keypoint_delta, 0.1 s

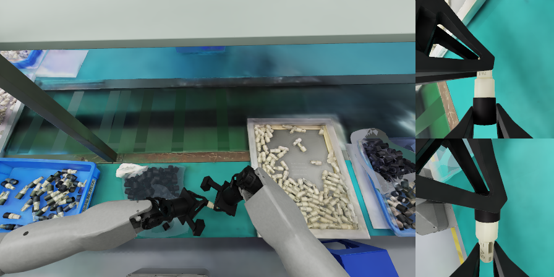R 19 712 80, -47 85 -24, 30 41 86, 13. L -31 706 97, 69 68 24, -41 64 -65, 22. Camera 806, -2 89 45, 100 2 0

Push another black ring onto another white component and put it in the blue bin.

R494497500499499504495494493 L504500492504496498500504490
